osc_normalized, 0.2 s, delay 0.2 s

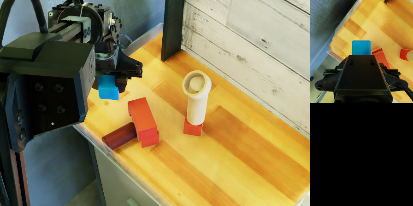R 275 240 109, 17 14 -98, 67 -74 0, 29. Camera 23 -139 670, 39 44 -81, 74 -67 0

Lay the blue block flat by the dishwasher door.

[-0.020, 0.037, -0.152, -0.008, 0.015, -0.151, 1.00]
